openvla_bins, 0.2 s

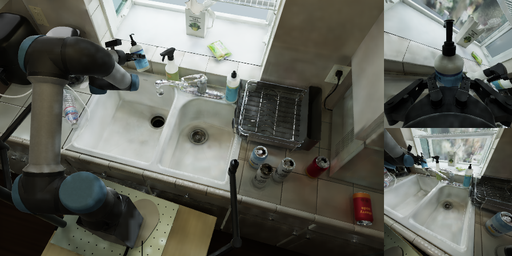R -271 -356 1411, 60 -20 77, 79 2 -61, 57. Camera 1210, 0 -50 -86

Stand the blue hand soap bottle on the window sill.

127 84 131 172 127 156 119
